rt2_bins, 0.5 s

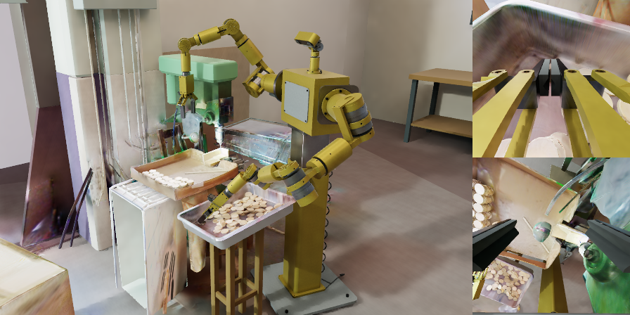R 441 -453 906, -1 -2 -100, -69 -72 2, 91. L 517 70 566, 42 -50 -76, -71 -70 6, 2. Camera 926 1687 1468, -31 -89 -34, -94 33 0

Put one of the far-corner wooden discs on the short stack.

0 128 128 128 128 128 128 0 131 133 129 128 128 128 247
